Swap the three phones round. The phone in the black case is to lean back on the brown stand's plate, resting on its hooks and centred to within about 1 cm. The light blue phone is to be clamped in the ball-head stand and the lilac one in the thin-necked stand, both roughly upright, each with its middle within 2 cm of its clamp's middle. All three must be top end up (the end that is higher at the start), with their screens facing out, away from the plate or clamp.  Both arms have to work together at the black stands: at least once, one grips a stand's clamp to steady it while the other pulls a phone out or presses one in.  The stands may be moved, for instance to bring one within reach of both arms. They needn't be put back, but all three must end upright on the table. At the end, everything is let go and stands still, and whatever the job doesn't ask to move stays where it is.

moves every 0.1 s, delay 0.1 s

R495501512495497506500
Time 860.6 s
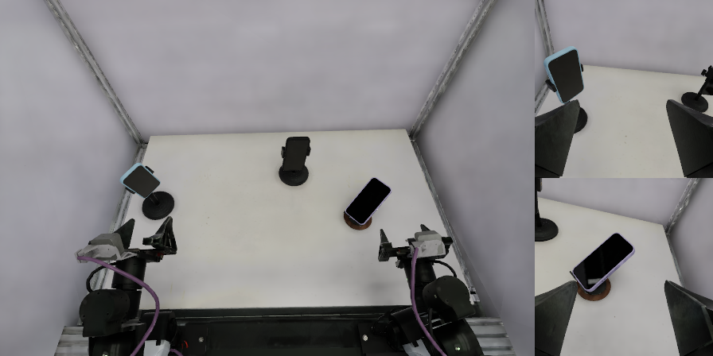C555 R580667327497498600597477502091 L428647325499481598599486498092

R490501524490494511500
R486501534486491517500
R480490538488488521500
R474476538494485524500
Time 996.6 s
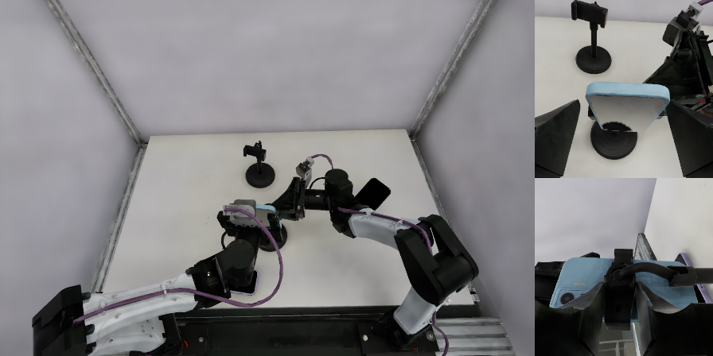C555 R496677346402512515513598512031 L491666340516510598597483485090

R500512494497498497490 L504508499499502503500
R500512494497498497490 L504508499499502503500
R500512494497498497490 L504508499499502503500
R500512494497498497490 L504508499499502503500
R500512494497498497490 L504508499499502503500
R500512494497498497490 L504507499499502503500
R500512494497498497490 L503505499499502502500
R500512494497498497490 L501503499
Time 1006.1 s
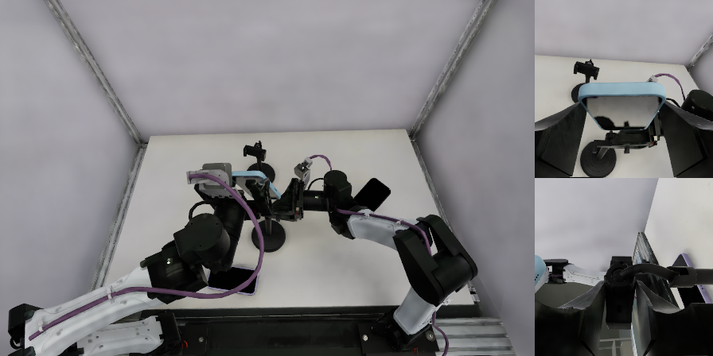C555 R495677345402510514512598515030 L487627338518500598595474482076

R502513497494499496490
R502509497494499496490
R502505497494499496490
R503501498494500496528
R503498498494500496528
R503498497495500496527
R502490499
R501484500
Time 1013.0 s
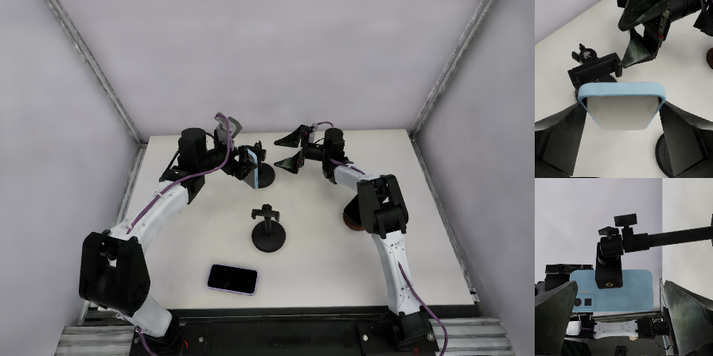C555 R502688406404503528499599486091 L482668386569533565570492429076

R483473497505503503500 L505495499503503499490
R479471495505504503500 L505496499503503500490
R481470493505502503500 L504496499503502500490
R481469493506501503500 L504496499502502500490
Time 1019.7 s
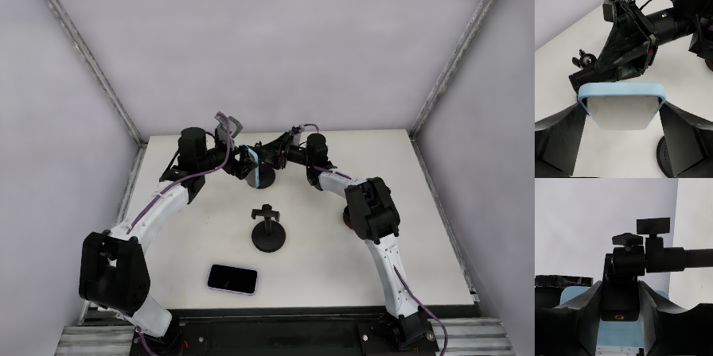C555 R487683403407498535495600492035 L483666386570531564569494428076

L517505519504508502490
L516511521502507502490
L511514518500504502490
L508512517
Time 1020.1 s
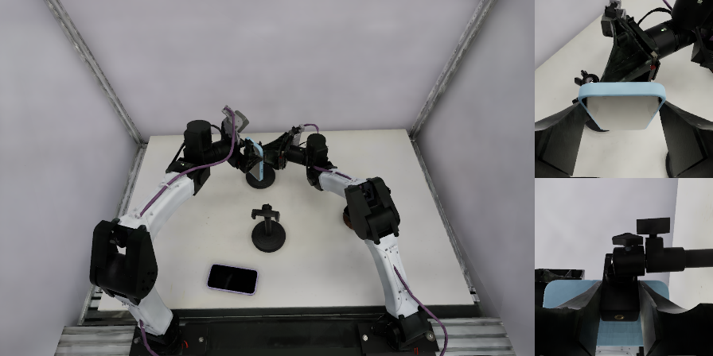C555 R487683403406498535495600492035 L487666392574529561564498423076

L507509517500501502490
L506509516
L504510512
L502510508
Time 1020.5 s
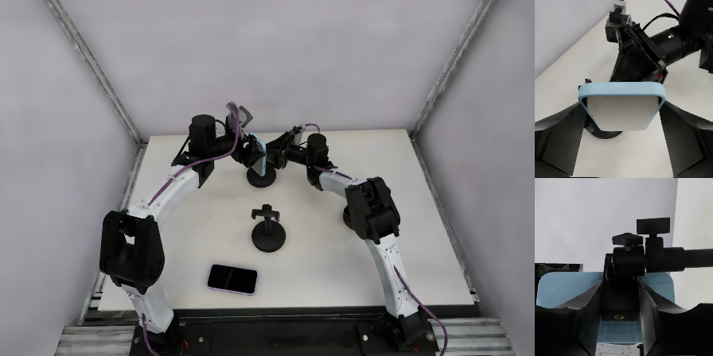C555 R488683405408498539495600493035 L490666397575529560563499422076

R497500495 L499510505
R496500495499497500490 L498510504
R497500495499497500490 L494510507500497503490
R497500495499497500490 L489510510501494504490
R497500495499497500490 L489510510501494503490
R497500495499497500490 L485511513501493504490
R497500495499497500490 L484511514501492505490
R497500495 L482511515502491505490
R497500495 L483511515501491505490
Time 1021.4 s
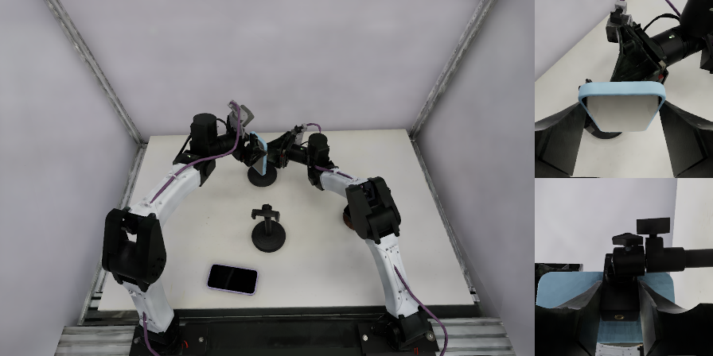C555 R489683405408498539495600493035 L490666397575529560562499422076

R497500495 L481510516502490505490
R497500496 L479510518502489505490
R497500496 L477510519502488506490
R497500496 L475509520503488506490
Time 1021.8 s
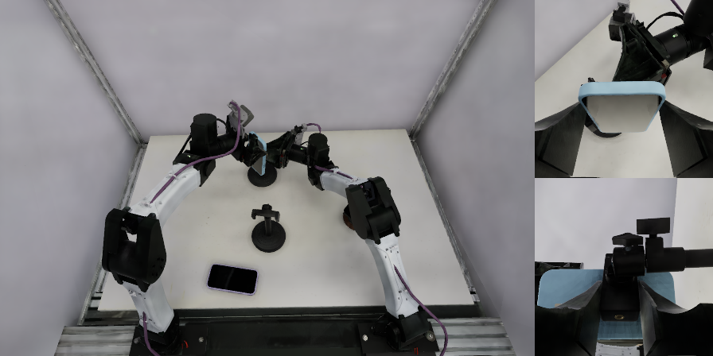C555 R489683405408498539495600493035 L489667398574530561564500423076

R497500496 L476509519503489505490
R497500496 L476509519503489505490
R497500496 L477509519503489505490
R497500496 L477509519503489505490
R497500496 L477509519503489505490
R498500496 L476509519503489505490
R498500497 L477509519503489505490
R498500497 L477509518503489505490
R498500497 L477509518503489505490
R498500497 L477509518503489505490
R498500497 L477509518503489505490
R498500497 L477509518503489505490
R503500490 L478509518503489505490
R508500483 L478509518503489505490
R515500478 L478509518503489505490
R520500475500497500490 L476509519503489505490
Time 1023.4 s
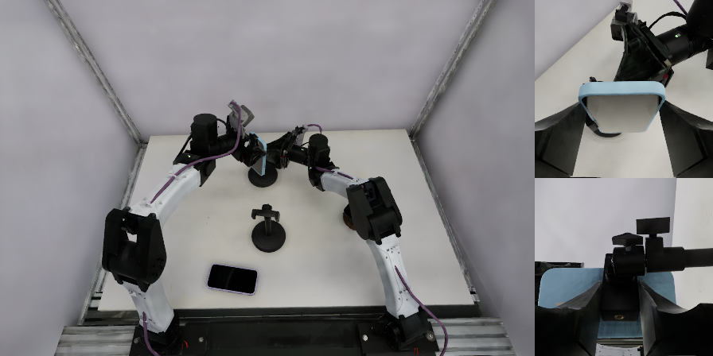C555 R490683404409499541495600492035 L490667397574530560563499422076

R523500474501495500490 L473509522503487506490
R525500475501493500490 L469509525504486507490
R528500475502493501490 L465509529505484508490
R530500475502492501490 L461509532506482508490
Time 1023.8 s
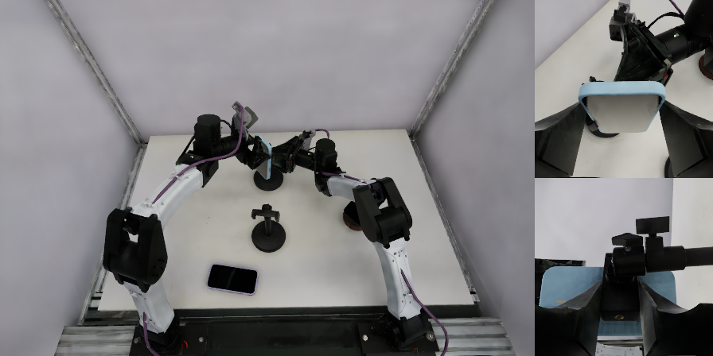C555 R495683400410500544495599491035 L494667393579529554557495418076

R531500472502491501490 L458509535507480509490
R534500472502490500490 L455509538507479509490
R536500472502490500490 L452509540507478509490
R537500474502491500490 L451509541508477509490
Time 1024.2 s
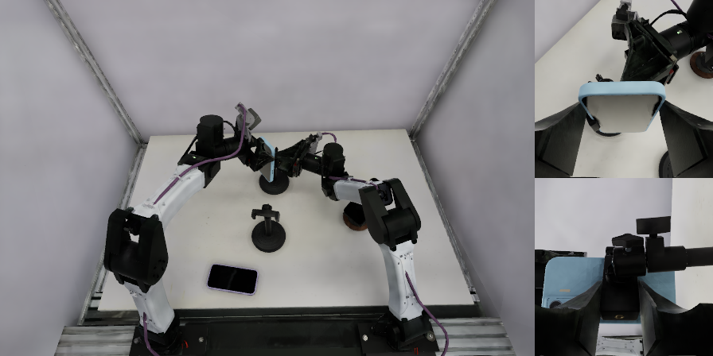C555 R501682394409500542495599490035 L496667392581529551555494417076

R532499477503498501490 L451508541508477509490
R527499479503505501490 L451508541508477509490
R521499481503511501490 L450508542508477510490
R515499483503514501490 L445508546509475510490
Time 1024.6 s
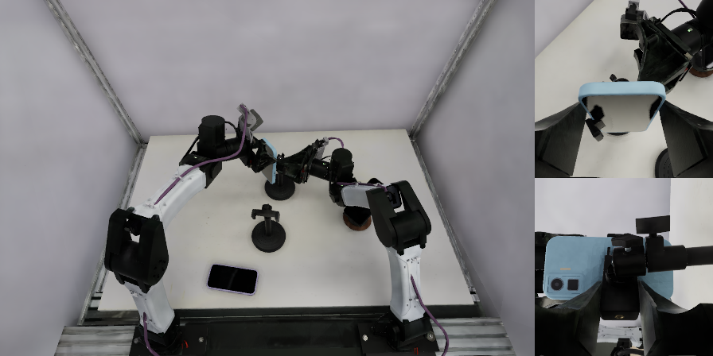C555 R505682389410500543495599490035 L498667390583529548552492415076

R508498485503516501490 L441508551509472510490
R505498488504518501490 L438508554510471511490
R503499488504518501490 L437507556510469511490
R501499487504518501490 L437507557511469511490
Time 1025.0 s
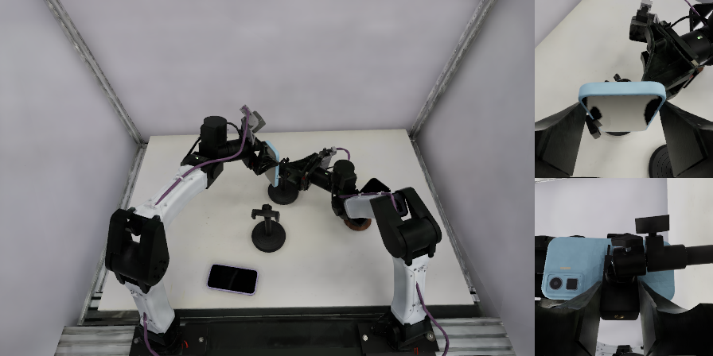C555 R507682385418501558494599490035 L500667388585529544548490413076

R499499487504517501490 L436507557511469511490
R498499487504515500490 L436507558511469511490
R497499488504512500490 L436506558512468511490
R497499488505510500490 L436506559512468511490
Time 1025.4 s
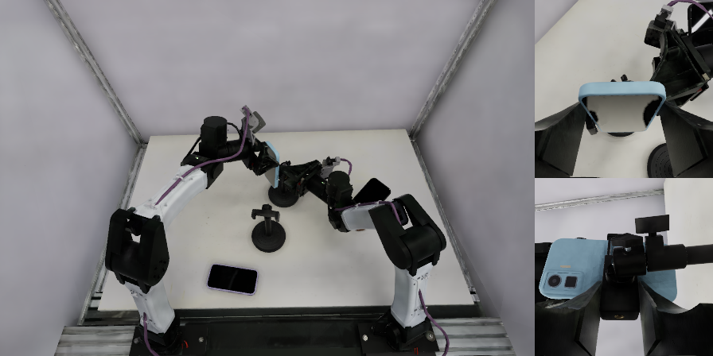C555 R506682383430502572493599491035 L500667387585529543548490413076

R495499487505510500490 L436506559512468511490
R494499486505510500490 L436506559512468511490
R494499486505507500490 L436505559512468511490
R494499487505504499490 L436506559512468511490
